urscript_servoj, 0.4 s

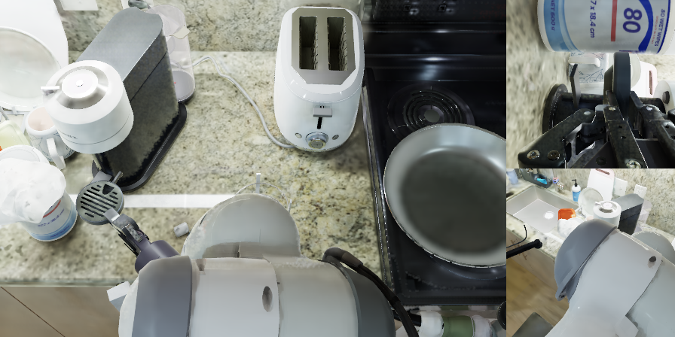R joints -23 37 25 -136 135 115 -95, 576 194 120, 72 68 -15, 11 10 99, 17. Camera 138 -52 1047, 50 -2 -87, -3 -100 0
servoj([-0.3960, 0.6402, 0.4358, -2.3690, 2.3535, 2.0122, -1.6520])
rq_move(207)

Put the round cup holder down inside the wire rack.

servoj([-0.4169, 0.5403, 0.4379, -2.4163, 2.3422, 2.0824, -1.6327])
rq_move(254)
